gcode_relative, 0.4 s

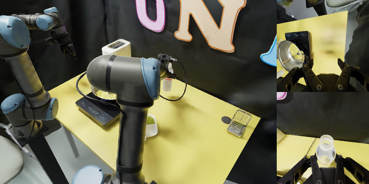R 742 -126 190, 75 13 -64, 17 -99 0, 55. L 437 437 225, 1 -26 -96, 0 96 -26, 87. Camera -120 -666 912, 56 52 -65, 67 -75 -2

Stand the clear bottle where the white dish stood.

T1 G91 G1 X27.3 Y42.2 Z-3.2 A0.1 B0.4 C-0.4 S15.6
T2 G91 G1 X0.0 Y0.0 Z0.0 A0.0 B0.0 C0.0 S87.2
